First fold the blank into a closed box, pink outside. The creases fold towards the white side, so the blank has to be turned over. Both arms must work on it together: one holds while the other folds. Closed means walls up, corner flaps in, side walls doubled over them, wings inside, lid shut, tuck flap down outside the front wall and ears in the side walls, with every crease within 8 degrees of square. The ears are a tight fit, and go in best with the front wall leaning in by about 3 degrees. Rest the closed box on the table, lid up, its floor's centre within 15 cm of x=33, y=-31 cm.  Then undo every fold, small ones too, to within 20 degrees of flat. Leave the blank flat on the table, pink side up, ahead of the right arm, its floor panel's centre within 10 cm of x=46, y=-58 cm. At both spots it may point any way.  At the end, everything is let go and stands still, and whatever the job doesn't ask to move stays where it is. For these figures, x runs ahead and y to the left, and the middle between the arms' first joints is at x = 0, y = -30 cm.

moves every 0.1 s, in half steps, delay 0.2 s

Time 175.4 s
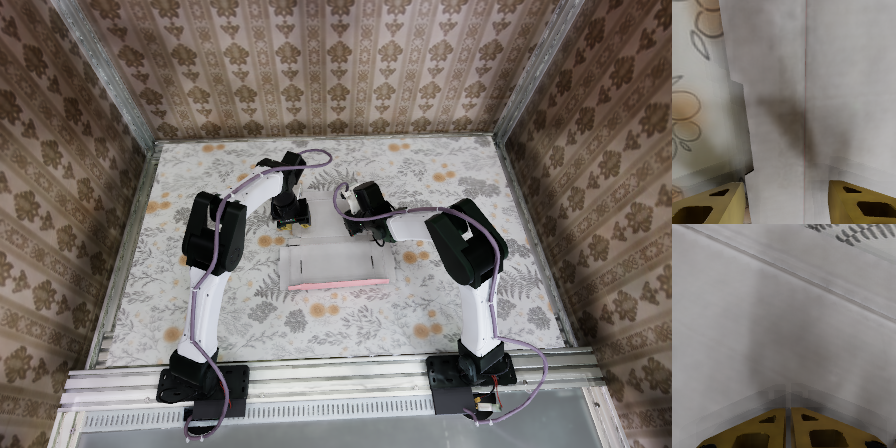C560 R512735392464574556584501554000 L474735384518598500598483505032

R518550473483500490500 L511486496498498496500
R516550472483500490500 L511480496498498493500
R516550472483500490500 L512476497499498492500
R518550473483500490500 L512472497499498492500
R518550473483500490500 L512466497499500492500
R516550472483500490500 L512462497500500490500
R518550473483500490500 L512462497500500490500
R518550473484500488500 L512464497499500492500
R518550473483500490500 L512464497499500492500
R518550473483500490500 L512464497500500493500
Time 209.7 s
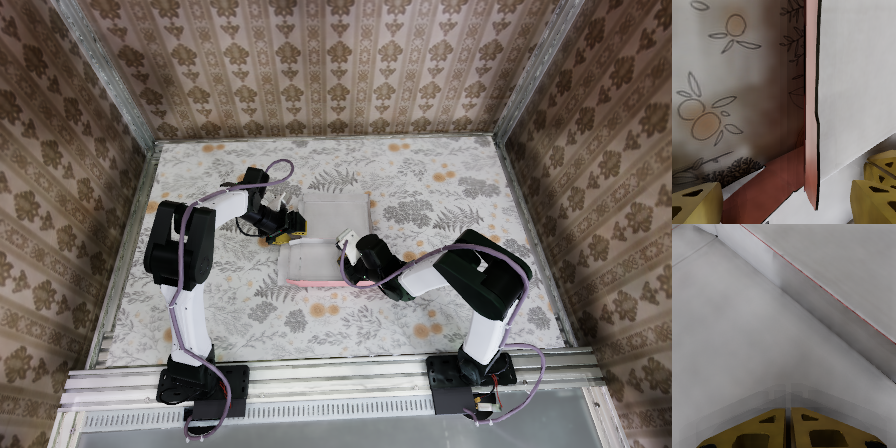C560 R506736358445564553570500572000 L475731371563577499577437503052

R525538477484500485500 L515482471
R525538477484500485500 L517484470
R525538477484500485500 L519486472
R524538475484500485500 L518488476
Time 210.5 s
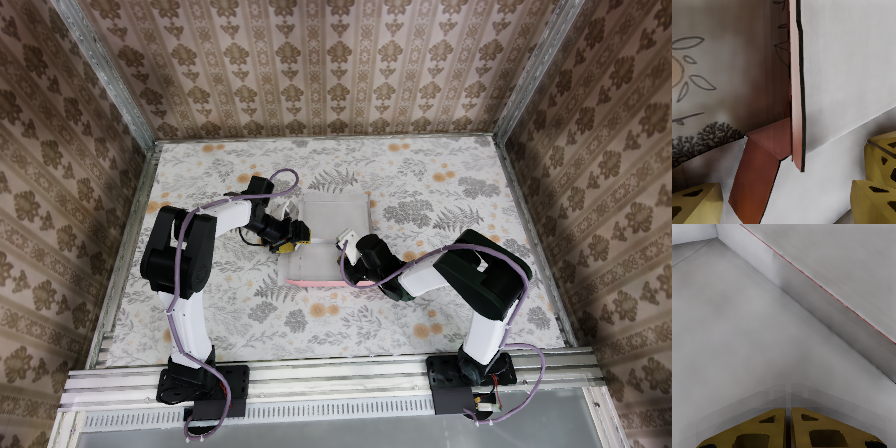C560 R506736358445564553570500572000 L478730366564577499577436502052

R525538477484500485500 L513490482
R525538477484500485500 L514490485
R525538477484500485500 L510490487
R524538475484500485500 L506490489
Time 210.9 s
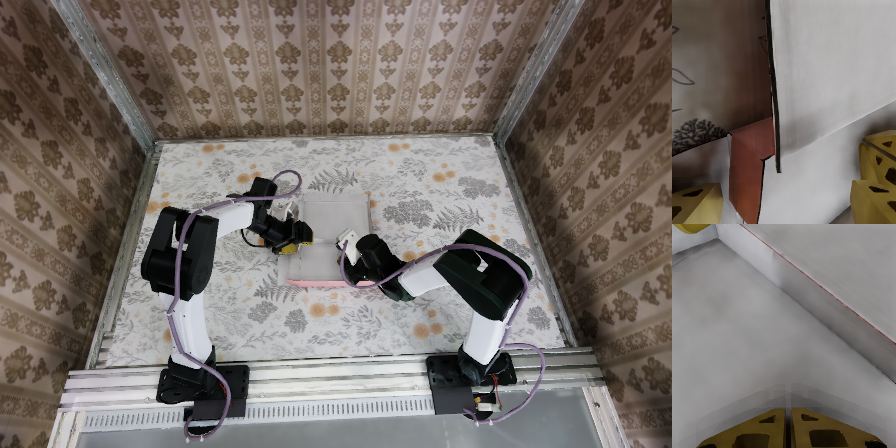C560 R506736358445564553570500572000 L481730365565576499576435502052

R524538475484500485500 L500490490
R525538477484500485500 L499490492
R525538477484500485500 L499490492
R525538477484500485500 L499490492
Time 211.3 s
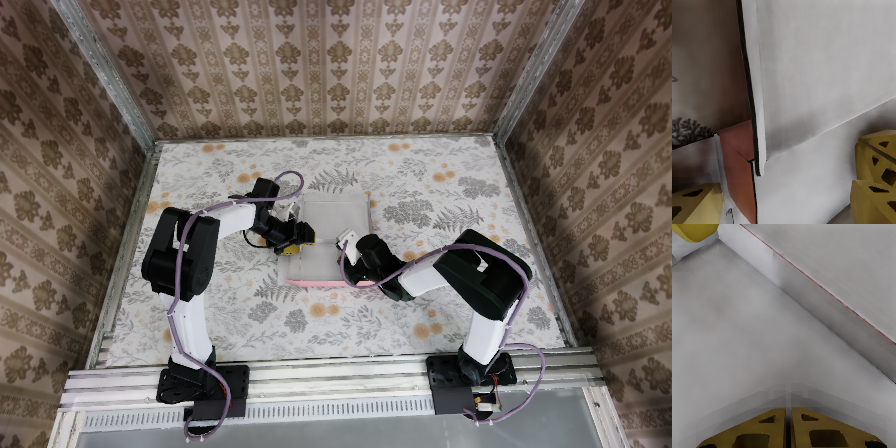C560 R506736358445564553570500572000 L481730365565576499576435502052

R525538477484500485500 L498492493
R525538477484500485500 L498496496
R525538477484500485500 L498502496
R524538475484500485500 L498504496
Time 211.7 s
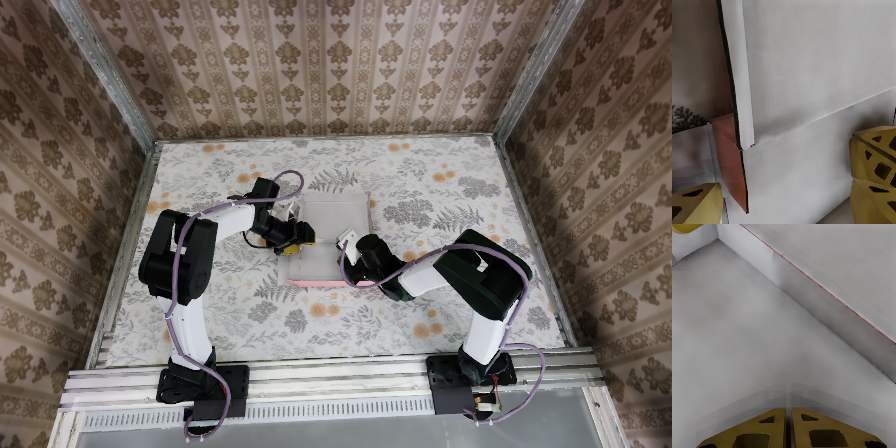C560 R506736358445564553570500572000 L482728364564576500576436502052

R524538475484500485500 L500504497
R525538477484500485500
R525538477484500485500
R525538477484500485500
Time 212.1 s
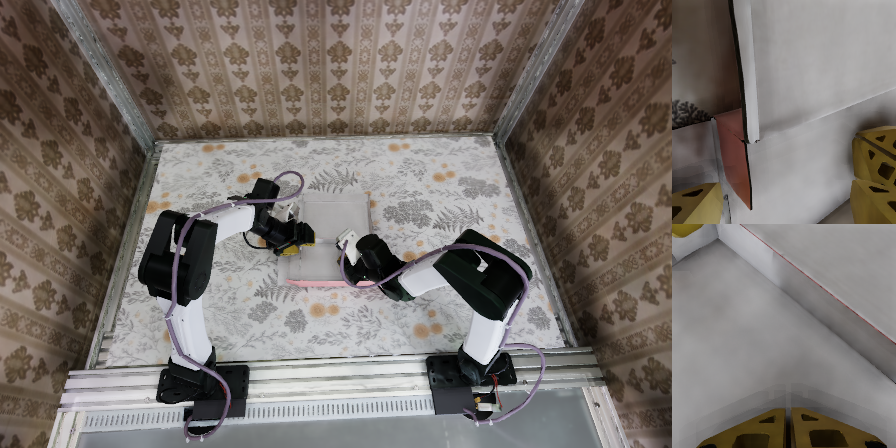C560 R506736358445564553570500572000 L481729364564577500577436503052

R525538477484500485500 L490494497
R525538477484500485500 L481490496
R525538477484500485500 L480464483498500516500
R524538475484500485500 L486440469499502532500
R524538475484500485500 L484444468496502545500
R525538477484500485500 L487454475497502550500
R525538477484500485500 L481478476495498556500
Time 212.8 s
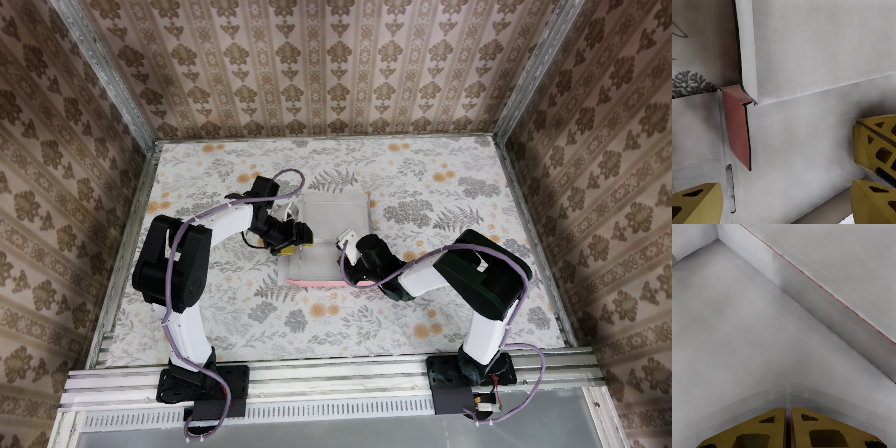C560 R506736358445564553570500572000 L480722361555583501583445501052

R525538477484500485500 L469494471491494561500
R525538477484500485500 L465496471490494563495
R525538477484500485500 L464494475492492564495
R525538477484500485500 L464496478492492564491
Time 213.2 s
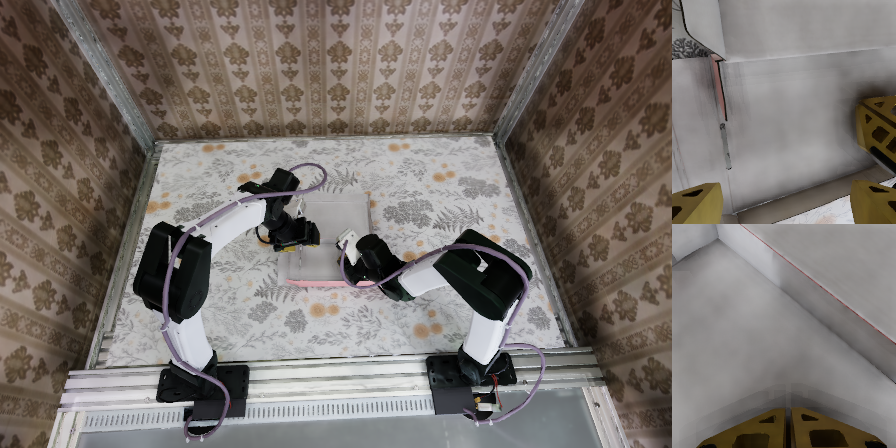C560 R506736358445564553570500572000 L481718358534594501594466498051

R525538477484500485500 L462506474491492566494
R525538477484500485500 L461518478487492553491
R524538475484500485500 L462522484488492539494
R524538475484500485500 L464520491488494526500
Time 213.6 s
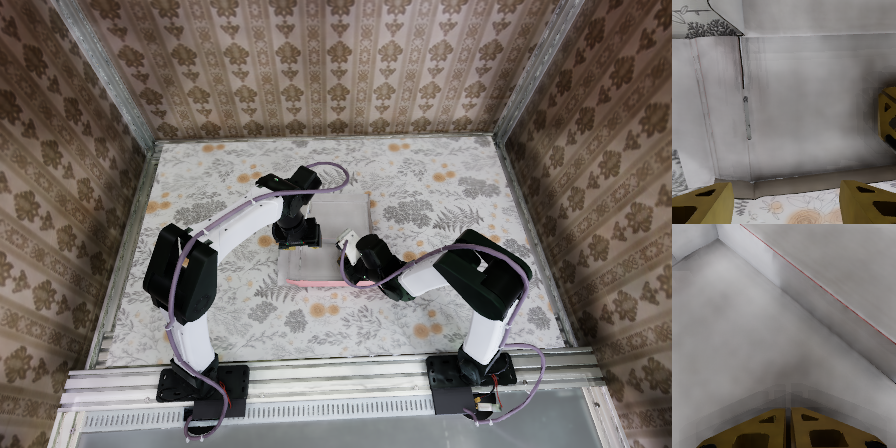C560 R506736358445564553570500572000 L481714355511599503599489499040

R524538475484500485500 L472516497491496518500
R525538477484500485500 L480516500492496514500
R525538477484500485500 L484516501493496512500
R525538477484500485500 L487514500493498510494
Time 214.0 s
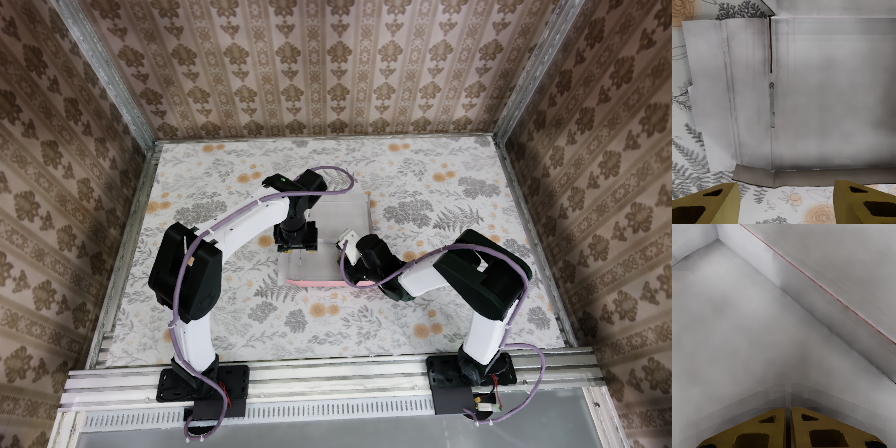C560 R506736358445564553570500572000 L478715354505600501600495500037

R525538477484500485500 L490510497495498506494
R525538477484500485500 L494502498
R525538477484500485500
R525538477484500485500
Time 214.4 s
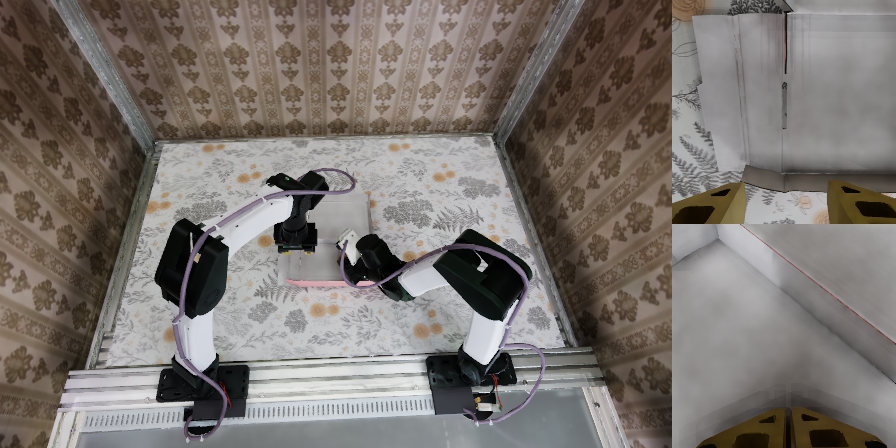C560 R506736358445564553570500572000 L477717354500600498600500501031

R525538477484500485500
R524538475484500485500
R524538475484500485500
R524538475484500485500
R525538477484500485500
R525538477484500485500
R525538477484500485500
R525538477484500485500
R525538477484500485500
R525538477484500485500 L513520482500504500500
R525538477484500485500 L524542465
R525538477484500485500 L520542467
R525538477484500485500 L523546462501506498500
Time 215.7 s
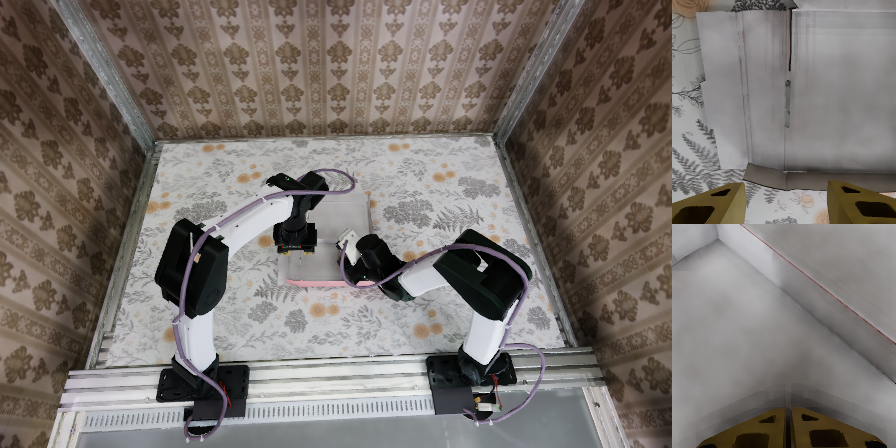C560 R506736358445564553570500572000 L477718352499600497600501501031

R524538475484500485500 L525538474505504496500
R524538475484500485500 L523540472505504496500
R525538477484500485500 L520526480506502495500
R525538477484500485500 L514524491506502495500
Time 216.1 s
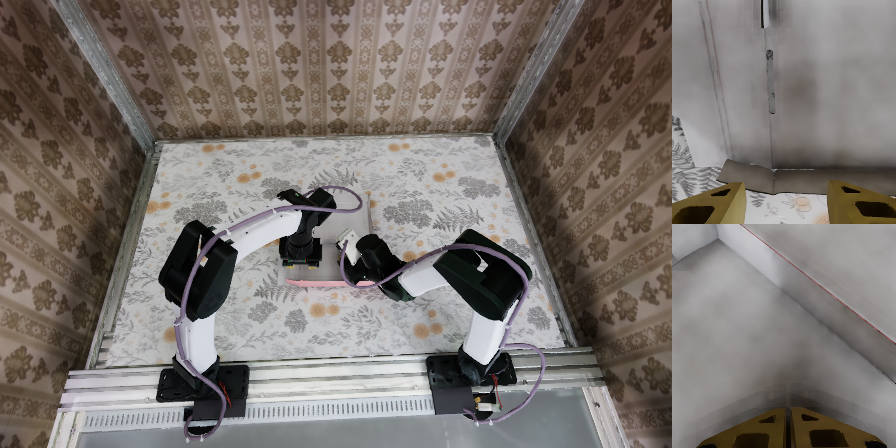C560 R506736358445564553570500572000 L480725346497600495600503498031

R525538477484500485500 L510524497506500495500
R525538477484500485500 L507526498506500495500
R525538477484500485500 L505524496
R525538477484500485500 L505516496
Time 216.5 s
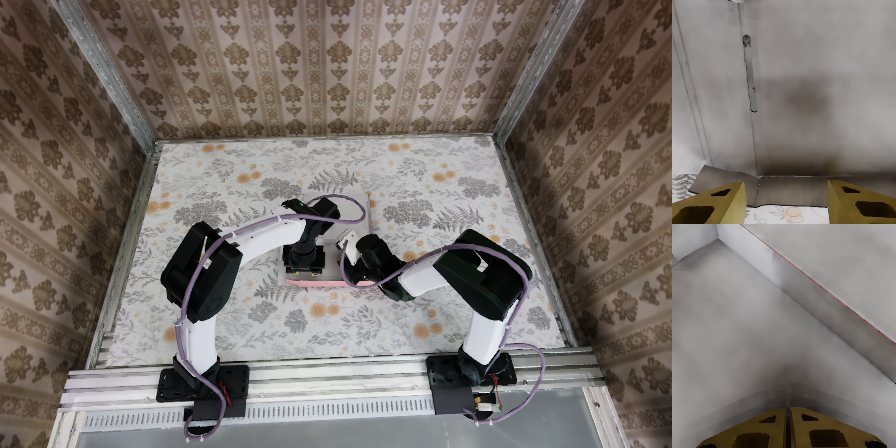C560 R506736358445564553570500572000 L481728345498600496600502498031

R524538475484500485500 L506508499
R524538475484500485500 L505506494
R524538475484500485500 L502506487
R525538477484500485500 L502506481
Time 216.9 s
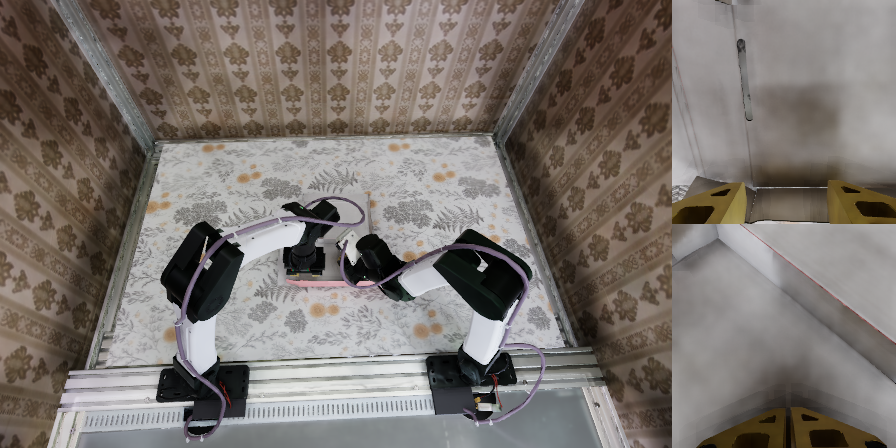C560 R506736358445564553570500572000 L481730345499600497600501499031

R527538478484500485500 L502504481
R525538477484500485500 L502500481
R525538477484500485500 L504496485
R524538475484500485500 L504494488
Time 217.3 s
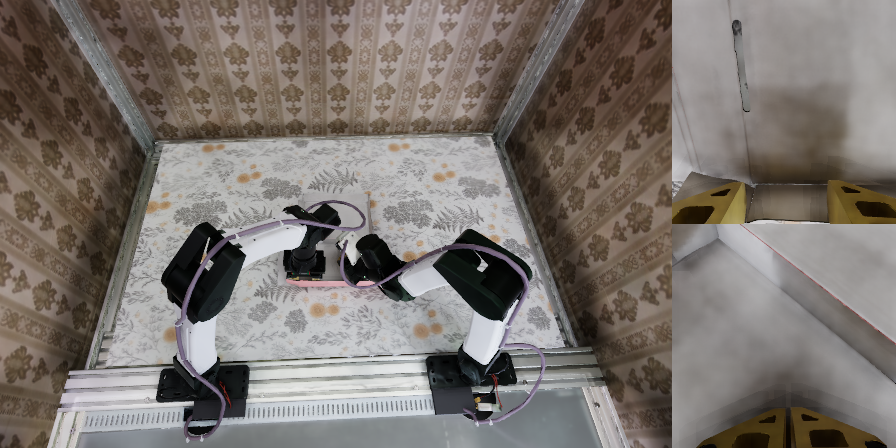C560 R506736358445564553570500572000 L481731342498600496600502498031

R525538477484500485500 L502492491
R525538477484500485500 L502492491
R525538477484500485500 L502490494
R524538475484500485500 L502490494
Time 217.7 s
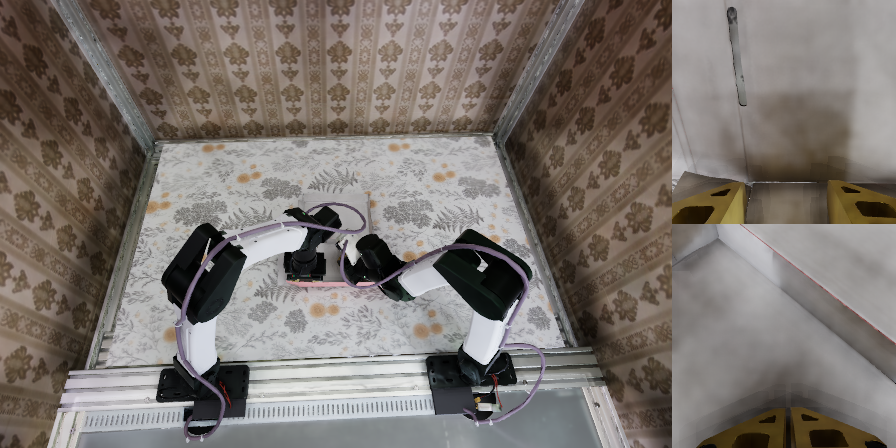C560 R506736358445564553570500572000 L481732342498600496600502499031

R524538475484500485500 L501492496
R525538477484500485500 L501496498
R525538477484500485500
R525538477484500485500
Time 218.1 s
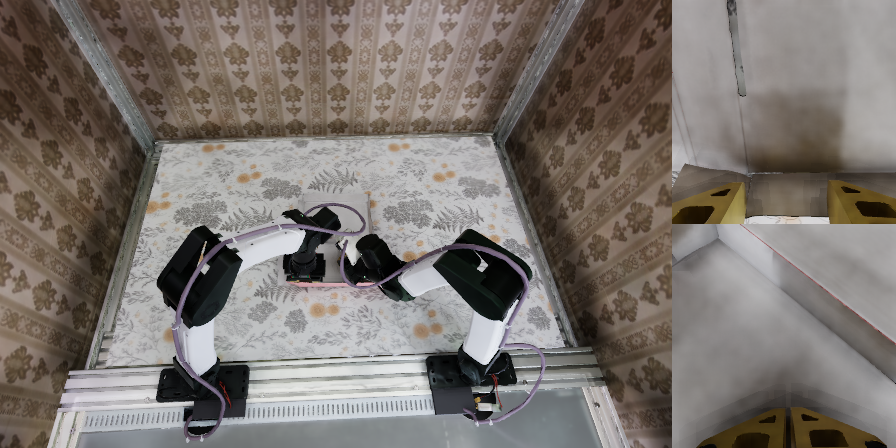C560 R506736358445564553570500572000 L481731341500600498600500498031

R525538477484500485500
R525538477484500485500
R525538477484500485500
R525538477484500485500 L498492509
R525538477484500485500 L497486518
R524538475484500485500 L483464535
R524538475484500485500 L474442551
R525538477484500485500 L461426561
